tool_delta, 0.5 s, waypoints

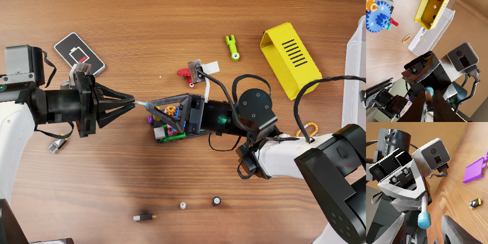R -44 713 264, -99 -4 15, 3 91 42, 31. L -91 706 270, 92 34 20, 17 -81 57, 5. Camera 906, 1 95 31, 100 -1 0

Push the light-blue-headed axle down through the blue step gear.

R502502501499502500499 L500500500500500500495
